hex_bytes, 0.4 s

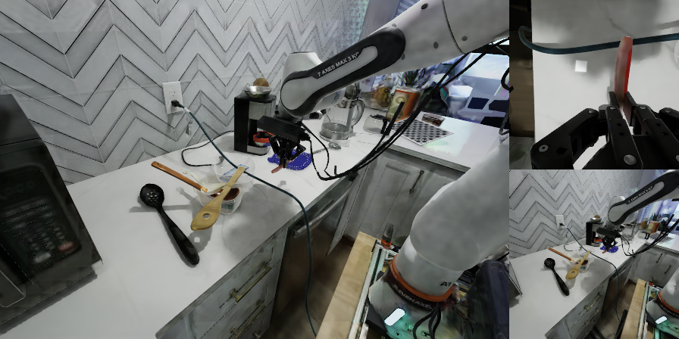R 122 382 658, -2 100 2, -79 -2 61, 13. Camera 488, 3 53 85, 100 -5 0

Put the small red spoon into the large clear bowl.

896A2B784800800800FFF
